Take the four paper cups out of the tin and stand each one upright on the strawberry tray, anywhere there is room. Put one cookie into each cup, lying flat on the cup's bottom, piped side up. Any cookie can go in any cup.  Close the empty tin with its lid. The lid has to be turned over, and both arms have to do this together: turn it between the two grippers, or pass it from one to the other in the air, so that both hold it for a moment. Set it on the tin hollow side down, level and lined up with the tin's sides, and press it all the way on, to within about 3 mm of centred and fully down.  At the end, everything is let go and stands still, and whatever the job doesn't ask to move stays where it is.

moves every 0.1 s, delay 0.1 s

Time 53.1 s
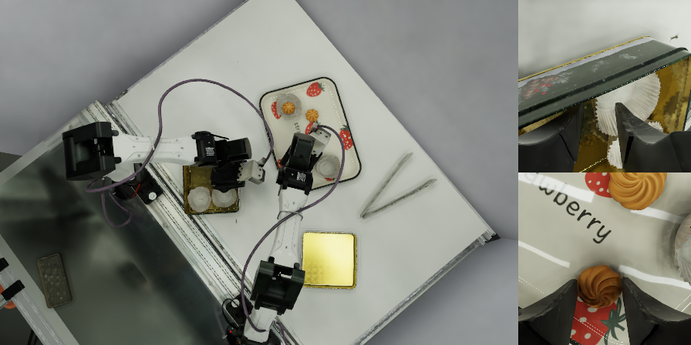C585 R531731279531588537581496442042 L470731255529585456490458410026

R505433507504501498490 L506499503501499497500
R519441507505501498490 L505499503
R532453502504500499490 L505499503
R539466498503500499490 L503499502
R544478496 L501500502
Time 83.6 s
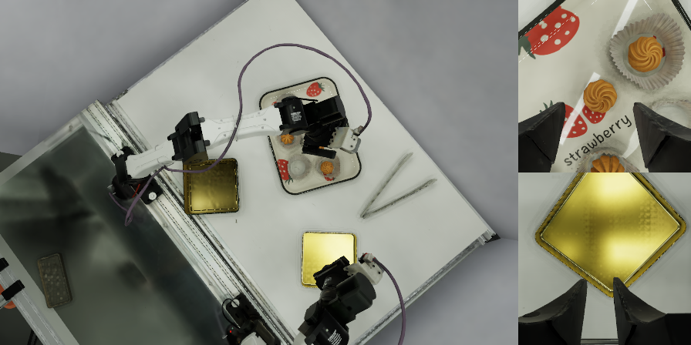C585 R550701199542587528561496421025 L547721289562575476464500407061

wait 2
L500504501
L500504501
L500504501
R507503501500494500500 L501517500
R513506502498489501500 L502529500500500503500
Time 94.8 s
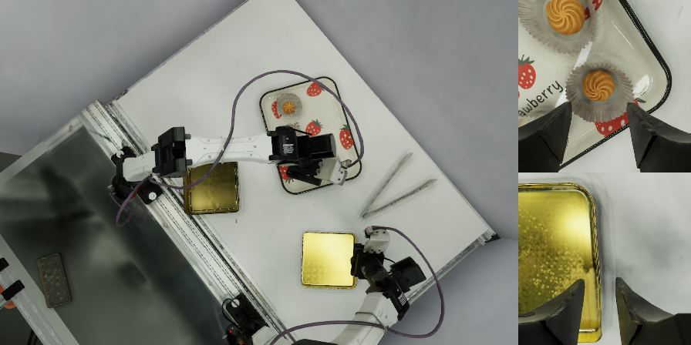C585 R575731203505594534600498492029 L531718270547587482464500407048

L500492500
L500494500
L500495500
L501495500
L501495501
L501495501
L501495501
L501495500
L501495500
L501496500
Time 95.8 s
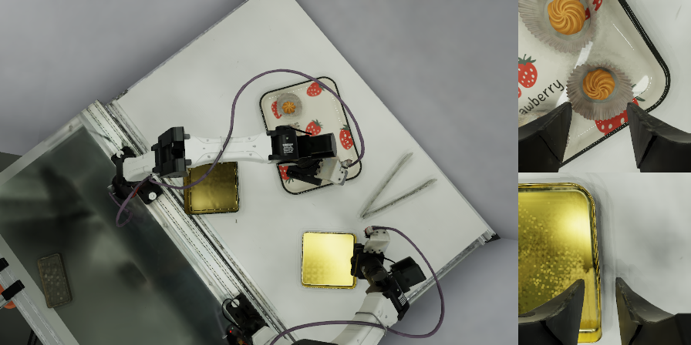C585 R575731203505594534600498492029 L531717270547587482464500407048

L501497500
hold
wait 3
L498500503496496501500
L496499506493492502500
L493497509487487504500
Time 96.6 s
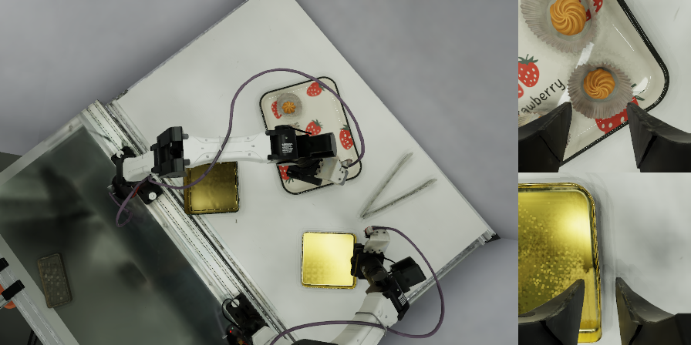C585 R575731203505594534600498492029 L531716270547586482464500407048

L491496511483482505500
L489494512480479507500
L488494510479478508500
R501499500501499500470 L487493506478479508500
R501499500500500500470 L487494504477479509500
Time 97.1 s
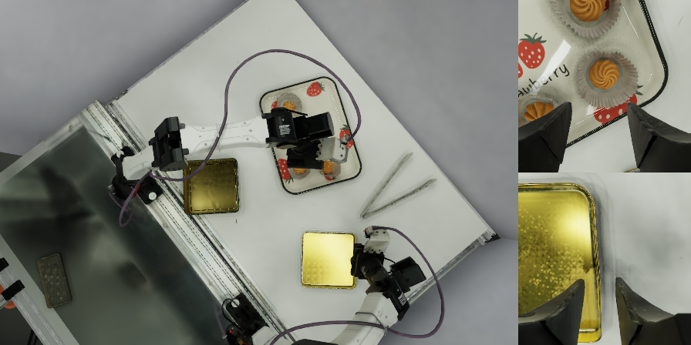C585 R575731203505594534600498492025 L529714277548585477483484403048

R500500501500500500480 L486494503477479510500
R500500502 L486492504476479510500
L488491504476479509500
L488491504476479510500
R501485501 L488490503477480510500
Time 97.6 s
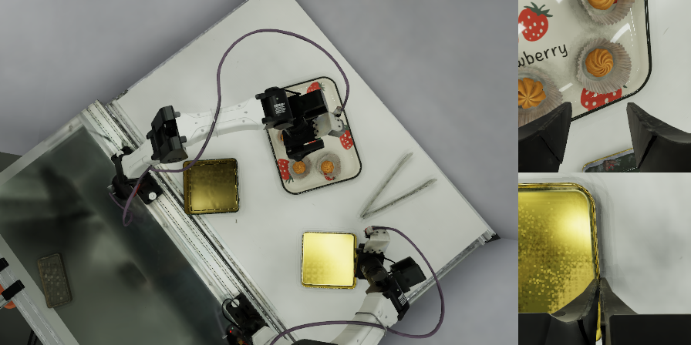C585 R575731203505594534600498492002 L526710281548582470508461408048

R502470501 L489489502477481510500
R501467501 L491492500481485508500
R504465509502498495499 L491493499482486508500
R505468516502496493499 L492493499483487508500
R507471522502495491499 L492492500483487508500
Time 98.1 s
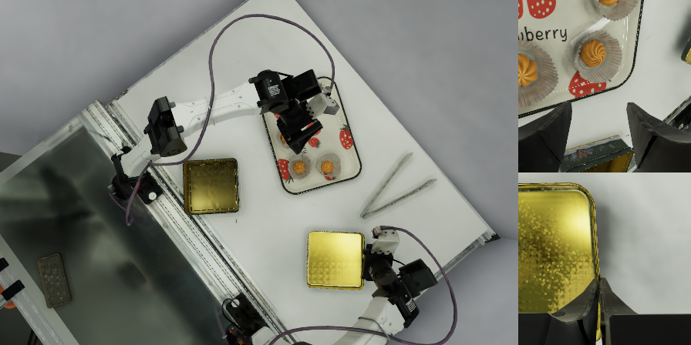C585 R578721205509593536599494492002 L523706284549579464528446421048

R511472531503493488499 L492490502482487508500
R514475535504493486499 L492490504482486507500
R516476537504493484499 L492491503482486508500
R519474540506493482499 L492492503481486508500
R520471543507494481499 L491492501481487509500
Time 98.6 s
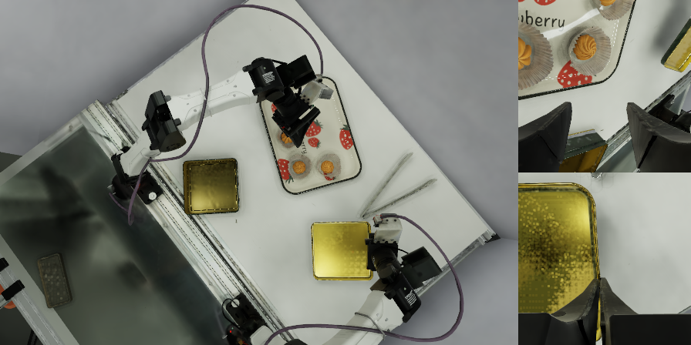C585 R580711216517590540598482499002 L522702288551576459543436436048

R521470544508494481499 L491490501481487508500
R518476534506496484499 L492493499485490507500
R517475535507496484499 L493491500485491507500
R515476536508496484499 L492491500484490507500
R515471543509495482499 L492491502482489508500
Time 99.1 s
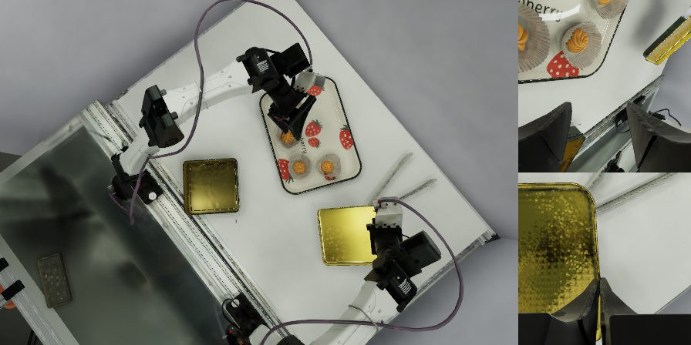C585 R583703228528584547594466504002 L521698291553572456553431451048

R514475537508496484499 L493494501485491507500
R514472540510496483499 L493493503484491507500
R513472541510496483499 L493491502483490507500
R513468545511495481499 L493489504482489507500
R511472539510496484499 L494492502485491507500
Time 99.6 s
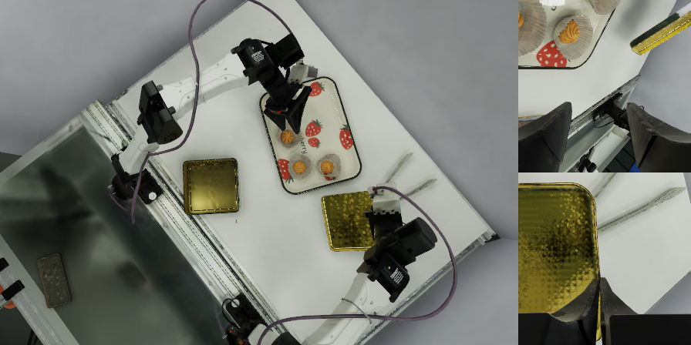C585 R584696239536576555588453506002 L519695294555569453561428467048

R510471541511496483499 L493491503484491507500
R509471542512497483499 L493489503483491507500
R507467547514496482499 L494486504481490507500
R507472540512497485499 L495489503484492506500
R505471541513497484499 L495489504484491506500
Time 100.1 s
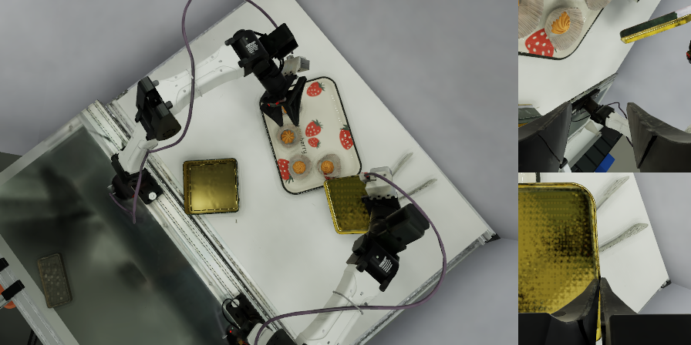C585 R582688251542564564580441507002 L518691297557565450567428483048

R504469542514497483499 L494491504482491507500
R502467547516497482499 L493489506481490508500
R496466551517496482499 L492487508479489508500
R493467551518496482499 L492486510479488508500
R493470548518497482499 L493486509478489508500
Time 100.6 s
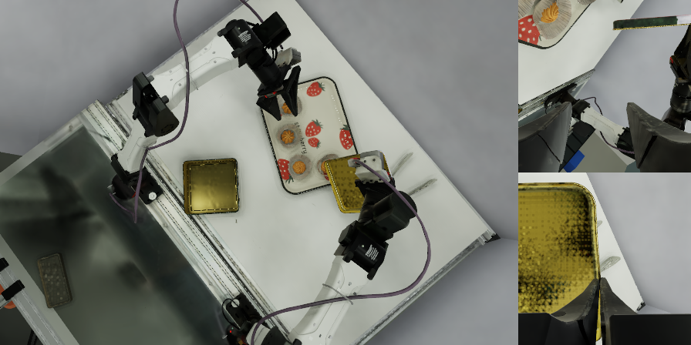C585 R579678265546549574571429502002 L517686302560561448571430501048

R491472545519498483499 L493485508478489508500
R488476543519498484499 L493484508477489507500
R486479541518498485499 L493486508477489507500
R483478540519498486499 L492485510477489507500
R480477539521498486499 L491485510476490508500
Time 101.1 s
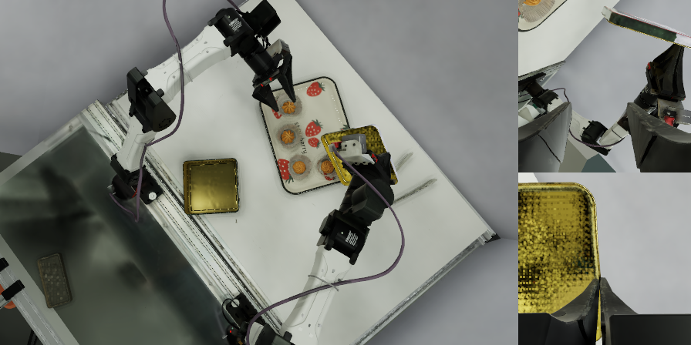C585 R571667278547527584559419492002 L515681308564554446573436523048

R480480535520499487499 L491487509476491508500
R477480532521499488499 L491487510475490508500
R475478530522499488499 L492486512475490508500
R475479525522500489499 L493487512476491507500
R471478522524499490499 L491486513475491507500
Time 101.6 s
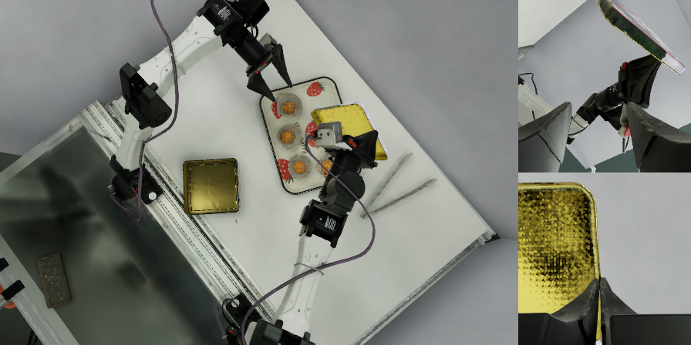C585 R559659289544505589550416480002 L512675314569548445572446543048

R468479519525499490499 L491485514474491507500
R471481515523500491499 L492487513475491506500
R471482511523500493499 L492487512476492506500
R474483506522500494499 L493489511477493506500
R477485502520501495499 L494491508479494505500
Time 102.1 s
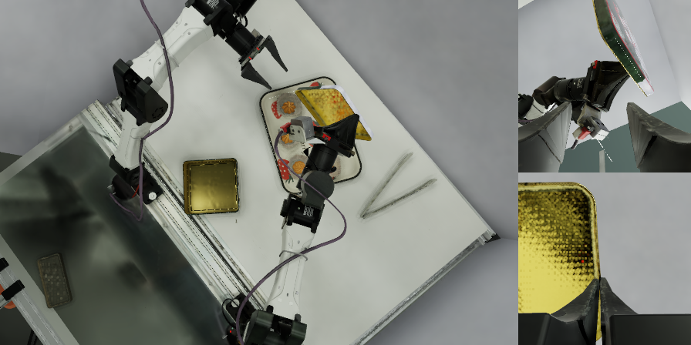C585 R546653295539482590545418465002 L509669321573541445569458560048

R480488501518501496499 L494492507480495505500
R484492500516501497499 L495493505483496504500
R487496499513501497499 L496494504484497503500
R490500498511502498499 L496495503485497503500
R491502498510502498499 L496495503486498503500
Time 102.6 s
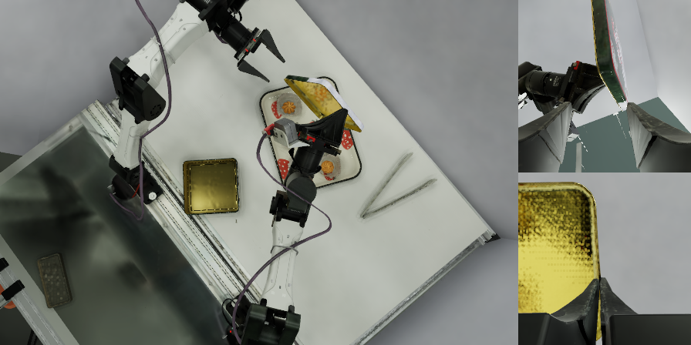C585 R538647296537467587543423453002 L508667324575536445566468568048

R491503498509502499499 L496496503486498503500
R491504499509501499499 L496496503486498503500
R491505499508501499499 L496497504486498503500
R493506499507501499499 L497499503487498503500
R495508499506501499499 L498500501489499503500
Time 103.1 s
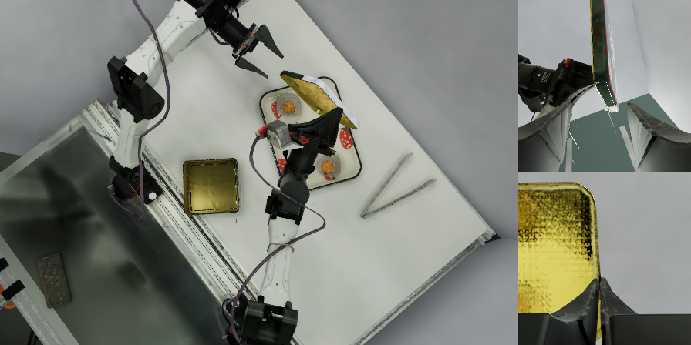C585 R535644295536461585542426448002 L507665326576534445564472571048

R498509499505502499499 L499501500490499502500
R499510499504502500499 L499501499490499502500
R499511499503502500499 L499501499491500502500
R499511499503502500499 L499502499491500502500
R499510500 L499503499492500502500
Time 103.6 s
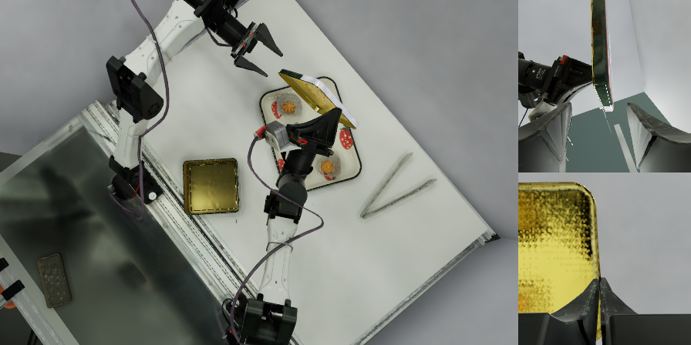C585 R534645295536459584542427446002 L507664326576532444564475573048

R499504499 L500504500494500502500
R500497498503501499499 L500506501495500502500
R500491496503500499499 L500507501497500502500
R500490497 L501507502
R500494498 L501507502
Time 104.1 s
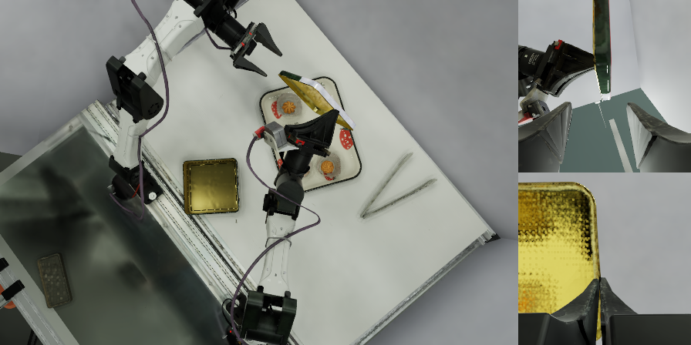C585 R534648295537458583541427445002 L506663326576530443564478574048

R500496499 L502508502
R500496499 L502507502
R500496499 L502507502
R500497499 L502506502
R500497499 L501503501
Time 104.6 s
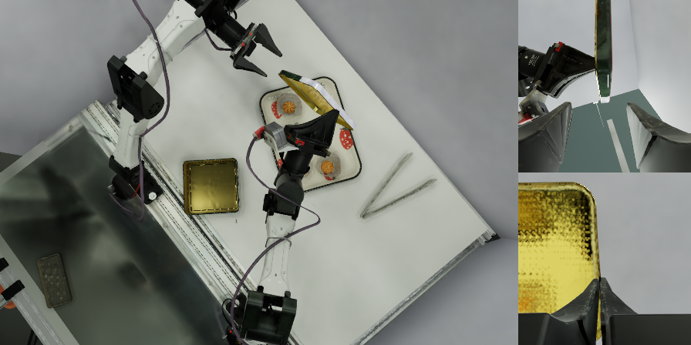C585 R534648295537457583541427444002 L506664326576530442564480574048

R500497499
R500497499
R501497499
R500497499
R500497499
R499497499
R500498499
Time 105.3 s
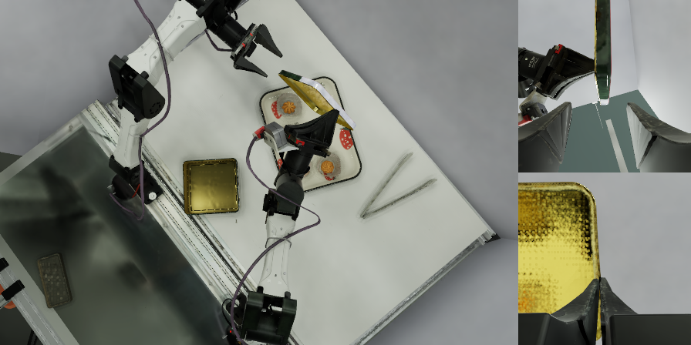C585 R534647295537458583541427445002 L506665326576530442564481574048

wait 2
R500502501
R500502501
L507500494500500500494
L512502490500499499494
L515502487
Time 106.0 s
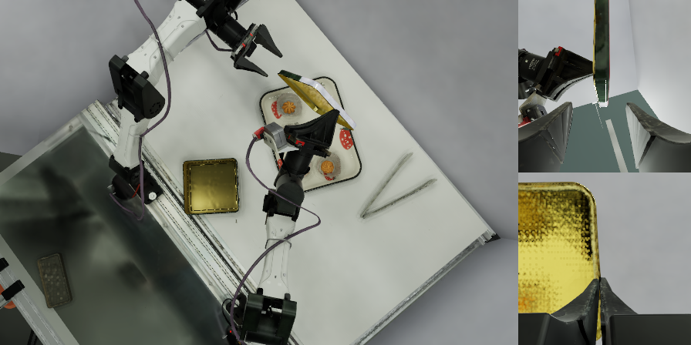C585 R534647295537457583541427445002 L507666327576530442564482575045

L514494485503500498500
L515483485506500495500
L513483488506500496500
L510488489504499497500
L508490492504500498500
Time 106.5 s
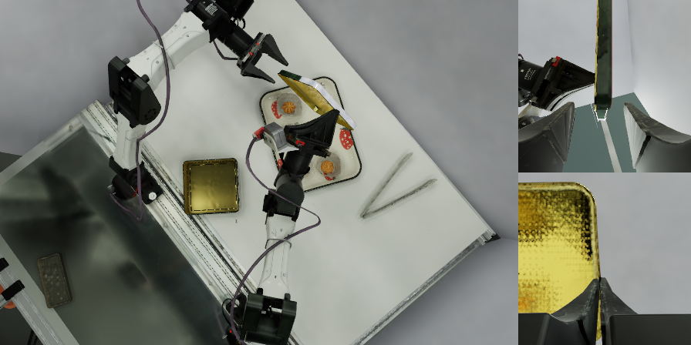C585 R534647295537457583541427445002 L511669323576529442564484575043

L507492491504500499500
L508491490504500498500
L509492490504500498500
L508492490504500499500
L505490491504500499500
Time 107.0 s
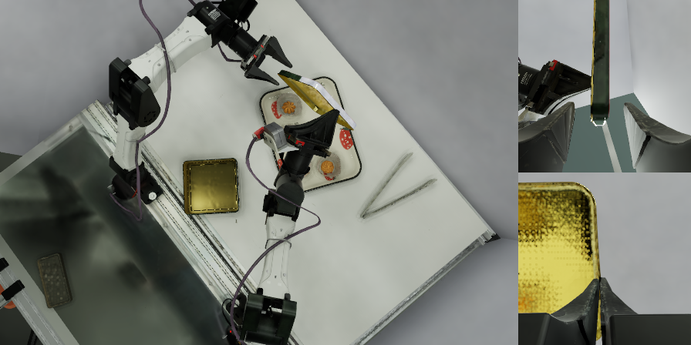C585 R534647295537457583541427445002 L514670322576528442563484576043

L503489493504500498500
L501489494504499498500
L501489494504500498500
L500489493504500499460
L501488494504500498460
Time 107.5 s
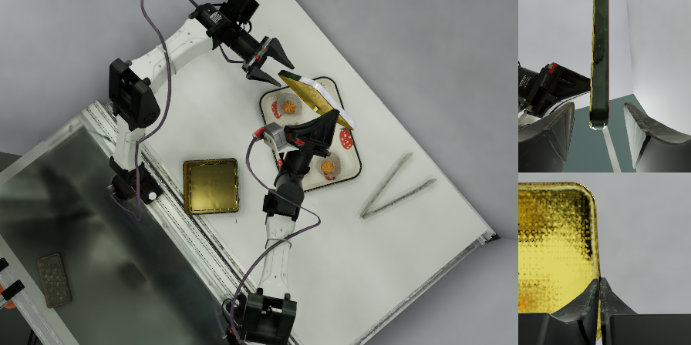C585 R534647295537457583541427445002 L515670321576529442563484576036

L501491495503500499470
L500493497501500499484
R500503502 L500496497501501499484
R500505502 L501498497500501499484
R500505502 L500498497
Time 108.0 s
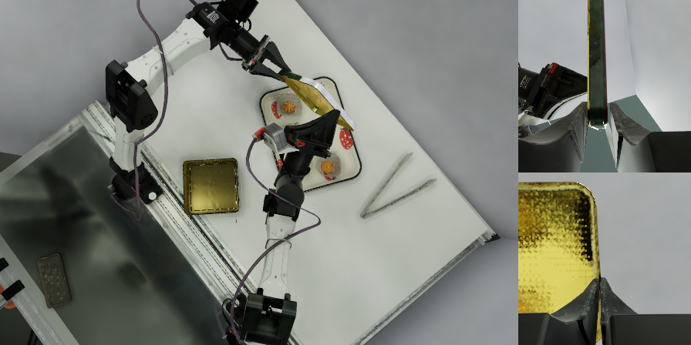C585 R534645294537456582541429443002 L515667321577530444562481576016

R501505502 L501498497
R501505502 L500498497
R501505502 L500499497
R500505502 L500498497
R500504502 L500499498
R500504502 L500499498
R500504502 L500499498
R500504502 L500499498
R500504502 L500498498
R500503502 L500498498
R500503502 L500498498
R500503501 L500498498
R500503501 L500498498
R500503501 L500498498
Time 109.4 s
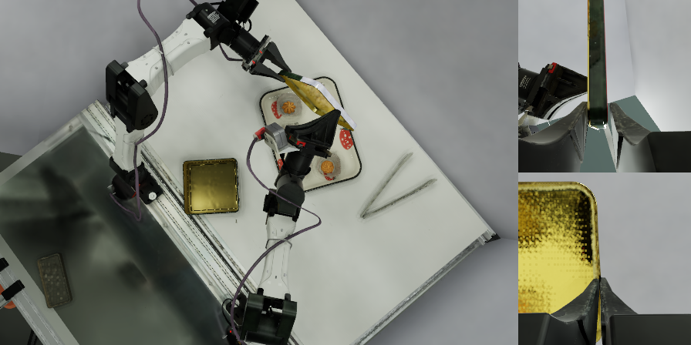C585 R534646295537456582541428443002 L515668321577531444562481576016

R500503501 L500498498
R500502501 L500498498
L500498498
L500498498
R500501500500500500525 L500498498
R499501500500500500525 L500498498
R499501500500500500521 L499498499
R499495499503500500500 L497499504
R498495499504499500500 L497499505
R498495499504499500500 L497499505
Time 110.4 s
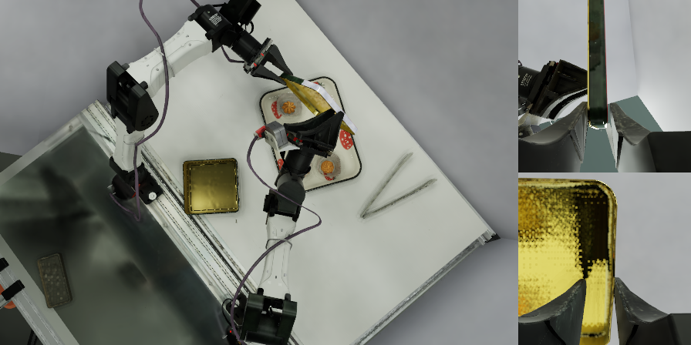C585 R535648295538459583540426446026 L515667319576530443564481575016

R498495499503499500500 L497499505
R492497491503499500500 L497499505
R486500483503499500500 L498500505
R482503478 L498500505
R480501476 L498501505
R475499472501500502500 L499501504498499501490
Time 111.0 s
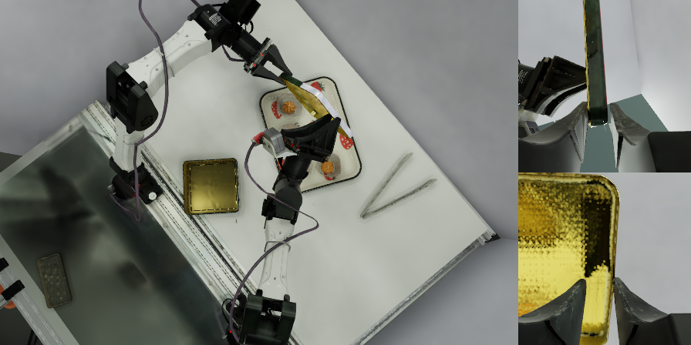C585 R533650292537459583540426445026 L515667319576530443564478574016

R472499467 L500501503497499502490
R474502465496501508500 L488508501502500499490
R483497463494503513500 L475518500508500497490
R498486469497506512500 L477519500509500498490
R503487471496507512500 L471522499513501495490
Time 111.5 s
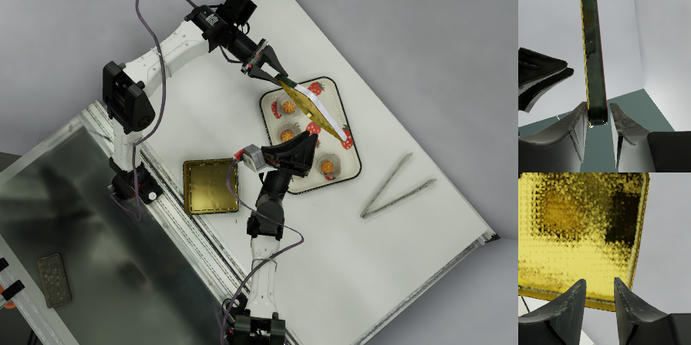C585 R522656284536469588546424454026 L511667318577527442564477573016

R504499476493506513500 L469524497516502493490
R501513477489506514500 L463531492516503492490
R499515476488505515500 L460531489517504491490
R499512474488506515500 L458530488519504490490
R499510474489506515500 L458529486519504490490
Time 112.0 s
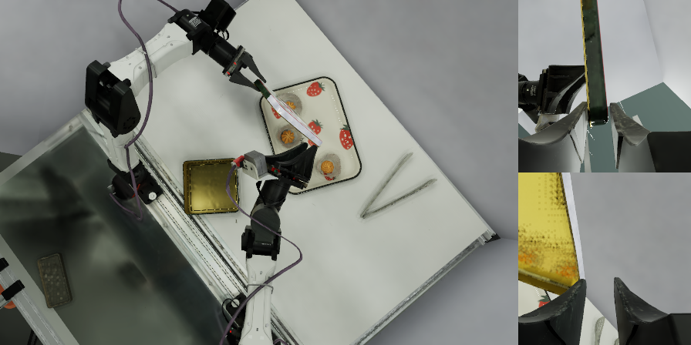C585 R522655278543484589555427460026 L498673317579527445562460568016

R500511474489506515500 L458529482519505490490
R499511475489506516500 L459528480519505489490
R499509476489506515500 L460528479518505489490
R499505478490506515500 L460528476517504489490
R499501479491506515500 L460527475517504489490
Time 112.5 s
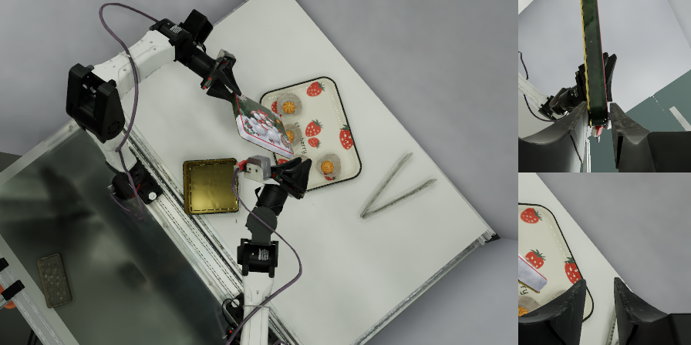C585 R521663272546508588566431471026 L482680311581526448556438556016

R498499480492506514500 L461525474517504489490
R498501480491506514500 L462524473517504489490
R498502481491506514500 L463525471517503489490
R498502482491506514500 L465524470516503490490
R497504484491505514500 L466524468516503489490
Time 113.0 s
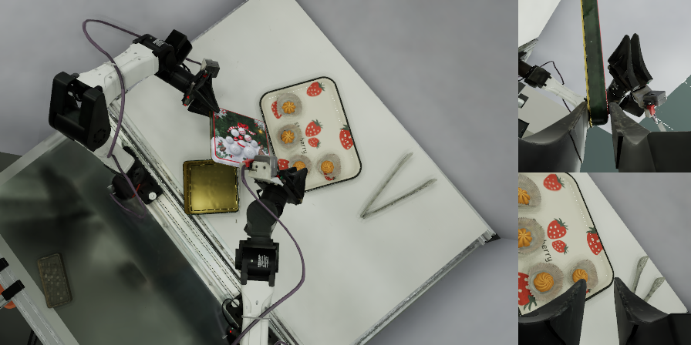C585 R520669267547531583577440479026 L466687300585523452544420540016

R496507486491505515500 L467522467517503489490
R497510488491504514500 L469522468515502490490
R497515490489505515500 L469521465515502490490
R497520492487504515500 L470520464516501489490
R499518493488505514500 L474518466514502491490
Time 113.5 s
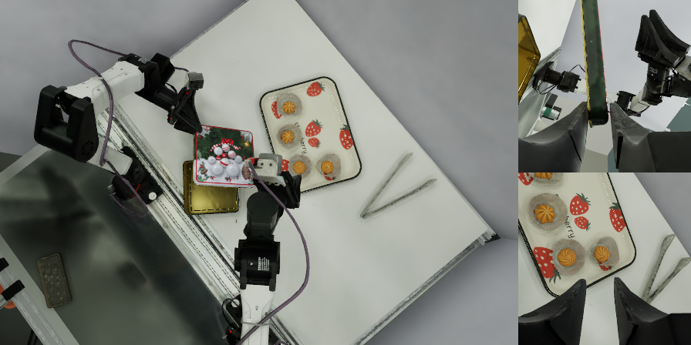C585 R517673265542550576586451485026 L455693289588518457530407522016

R500520493488505514500 L475518463514501491490
R500520492488505515500 L476517462515501490490
R500516494490505513500 L478516464512500492490
R499518495489505514500 L480518463513500492490
R498518495488504515500 L481520462514500491490
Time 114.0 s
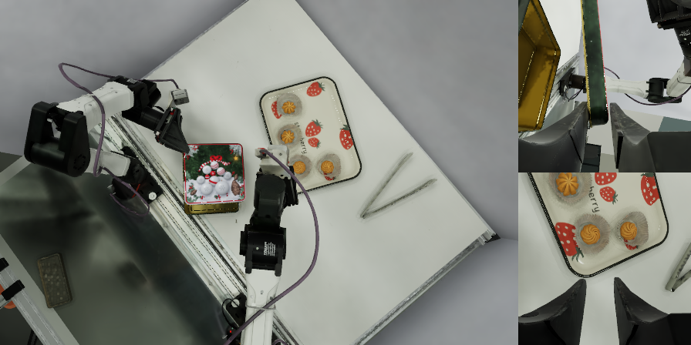C585 R516682264534568565593464488026 L447698277592513463516401503016

R499515496490504513500 L483519465512500493490
R499517495488504514495 L488524474508501496490
R498518493488504514495 L492525483505502498490
R498515495489504513500 L494526488502503500490
R498516494490504512500 L495521491499503502490
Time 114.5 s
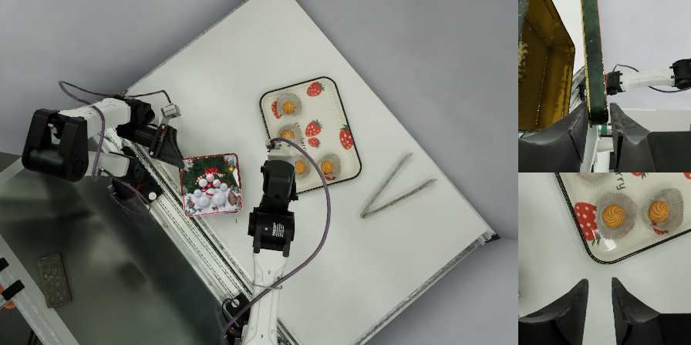C585 R514690264524581554597478490022 L443704269594509467507401491016

R499513494490504511500 L496515492499503502490
R499510496492503510500 L496509492498503503490
R501507497493503508500 L496507492496503503490
R501506496495503506500 L495506491495503504490
R502505496495503506500 L495505491495503504490
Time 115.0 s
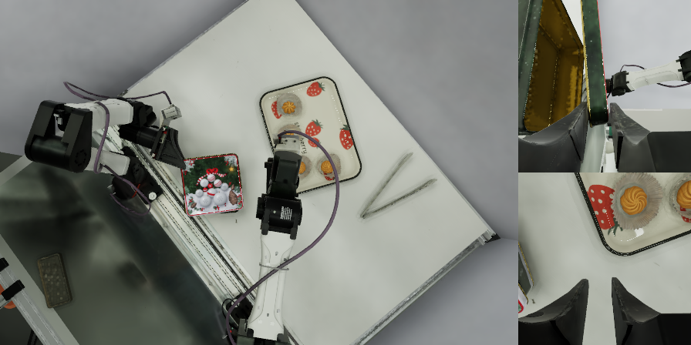C585 R513697263515589543599489490022 L443708269594509468505401487016

R502504497495502506500 L495504491495503504490
R503504499495502506500 L496503492496503504490
R504504498496502504500 L496502494497503504490
R504502497497502503500 L497502495498503503490
R504498497 L498501497498502502490
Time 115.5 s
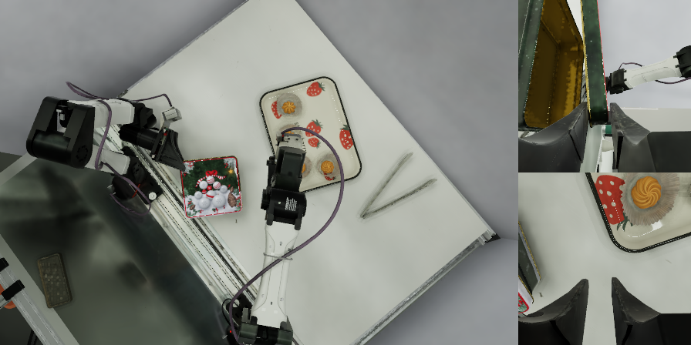C585 R512701263508593537599496489022 L442709268593510466507401490016

R505496499 L499501498
R506495500
R506496500
R506497500
R504498500
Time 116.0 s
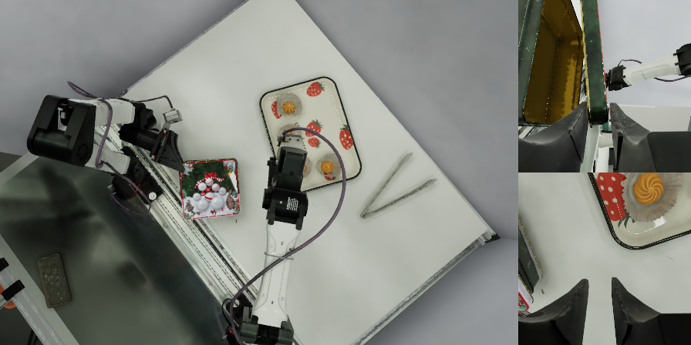C585 R513700262508593536599496488022 L442709267593511465508401492016

hold
hold
hold
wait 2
L502506502500502499490
L503512504499505498490
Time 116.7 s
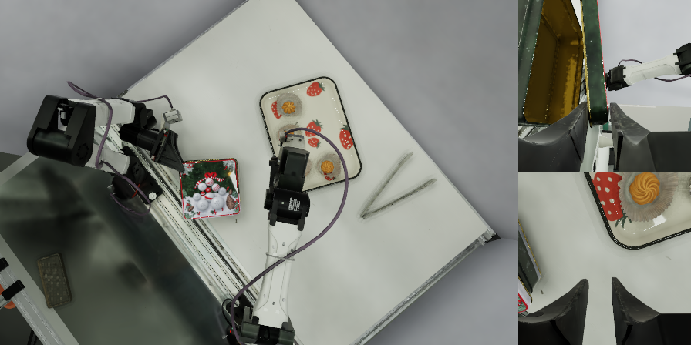C585 R513699262508593537599496488022 L442709267593511465508401492016

L503516505499504498490
L504518506503503497490
L503517504507501497490
L503516504507501497490
L502513503506501497490
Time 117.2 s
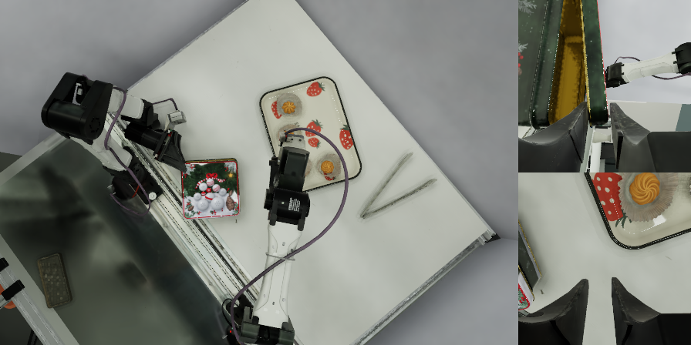C585 R513699262508593537599496488022 L442714267592509462508400496016

L502509502504501498490
L502506502504501498490
L500505504505501499490
L498505505504501499490
L496504506503501500490
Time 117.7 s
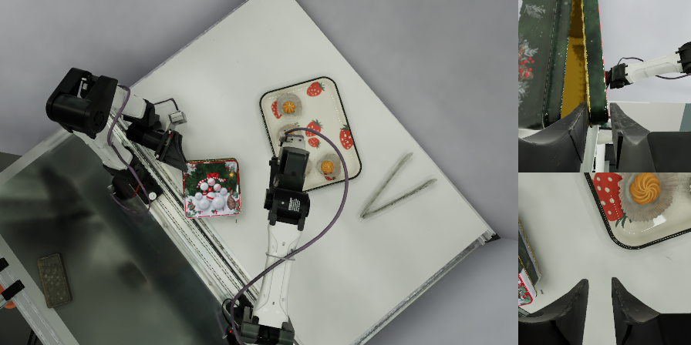C585 R513699262508593537599496488022 L443716268592507462506400494016

L495503507
L493504506
L493504504
L494504502
L496504499
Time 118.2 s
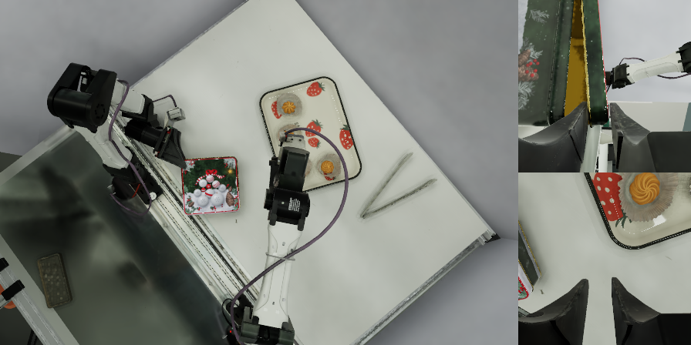C585 R513699262508593537599496488022 L442716270592508462506400493016

L497504498
L498504498
L498504498
L498504498
L498504498
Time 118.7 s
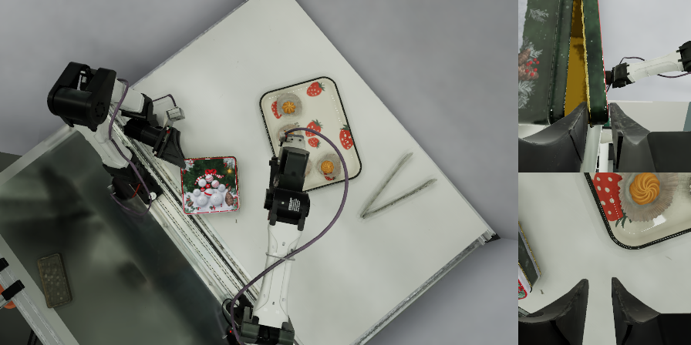C585 R513699262508593537599496488022 L441716270592508462506400493016

L498504499
L499504499
L499504499
L500504499
L500504499
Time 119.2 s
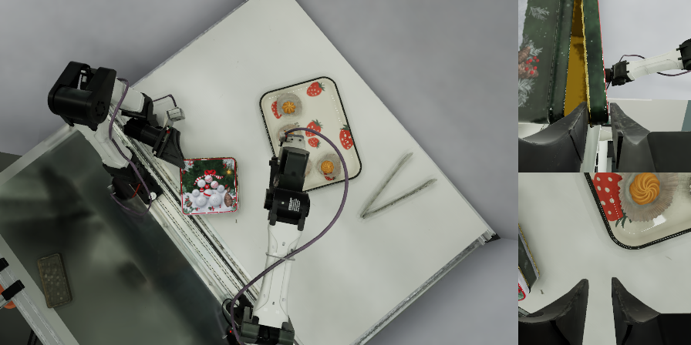C585 R513699262508593537599496488022 L441716270592508461506400494016

L500502500502500499514
L500500500502500499509
L500499500501500499508
hold
R489501500500498500500 L490497511
R478501500500496500500 L479496521
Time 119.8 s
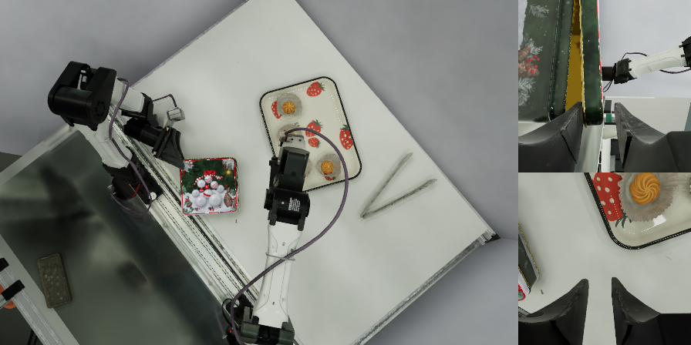C585 R513699262508593537599496488022 L440716270591508460505401492025

R473501500500495500500 L473495526
R500500500500500500500 L500500500500500500500
R500500500500500500500 L500500500500500500500
R507499499 L510501493
R503499500 L511502494503500500500
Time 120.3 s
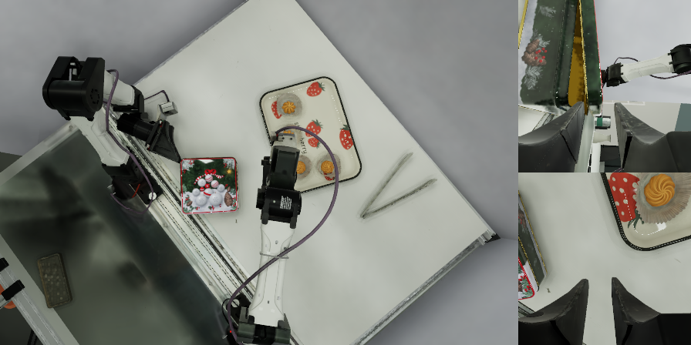C585 R509700263507593536599497490022 L436715274593507463507400498025

L509501498503499500500
L510500500504498499500
L510500501505498499500
L508499505505498499500
L508497506504497499500
